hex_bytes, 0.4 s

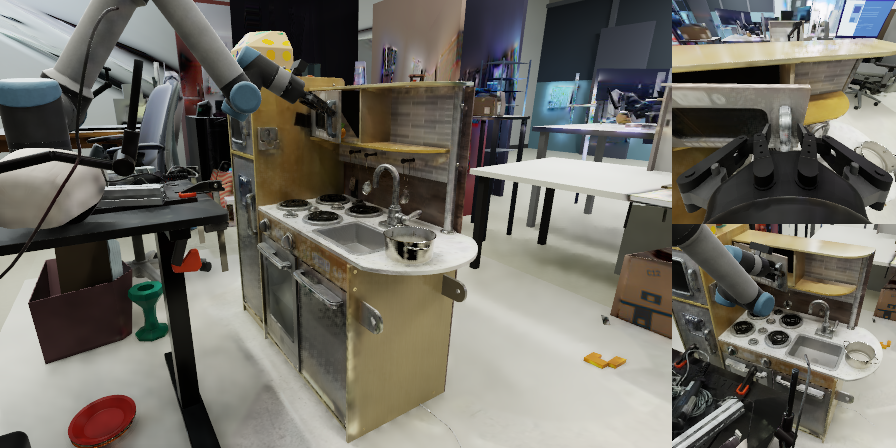R -23 29 1261, 81 50 29, 33 0 -94, 42. Camera 437, 0 30 95, 100 0 0

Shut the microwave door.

85481289088A8047B0821
